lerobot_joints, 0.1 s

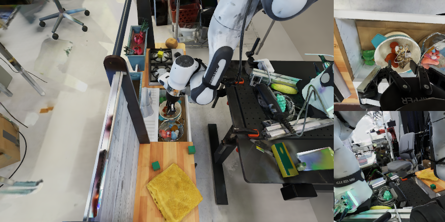R joints -12 69 3 -99 -15 179 -2, 609 -66 -21, 18 2 -98, -10 100 0, 56. Camera 589 478 815, 3 -54 -84, -100 -5 0
{"j1.pos": -12.3, "j2.pos": 69.2, "j3.pos": 3.0, "j4.pos": -99.5, "j5.pos": -15.5, "j6.pos": 178.7, "j7.pos": -1.6, "grip.pos": 62}

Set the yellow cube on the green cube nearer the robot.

{"j1.pos": -12.9, "j2.pos": 64.1, "j3.pos": 3.4, "j4.pos": -103.7, "j5.pos": -15.6, "j6.pos": 177.3, "j7.pos": -1.6, "grip.pos": 62}
